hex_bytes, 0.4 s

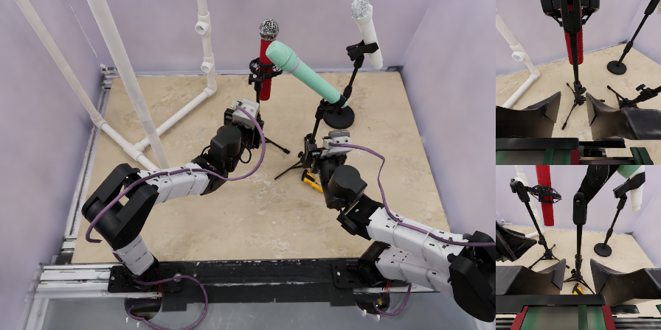R 184 757 485, -12 2 99, 99 -2 12, 53. L 5 783 573, 35 14 93, 93 3 -36, 52. Camera 964, 0 88 48, 100 0 0

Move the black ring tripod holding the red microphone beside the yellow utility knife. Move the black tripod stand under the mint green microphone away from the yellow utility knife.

8047FC8007FB7F68026CB8098048067FC8037FA6EC
